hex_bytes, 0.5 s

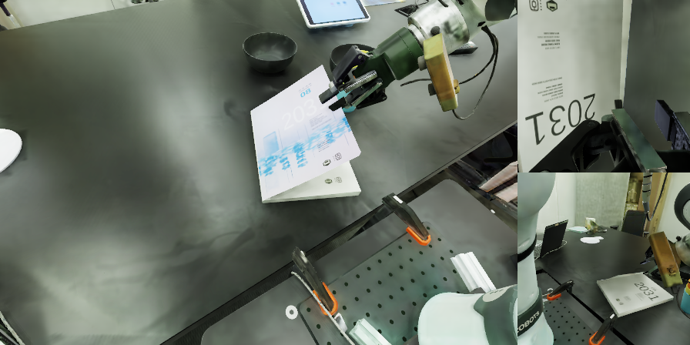R 153 324 407, -72 68 -8, -68 -73 -7, 36. Camera 472, 2 81 58, 100 -3 0

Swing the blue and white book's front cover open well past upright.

7FD83680380E7FF7F9989
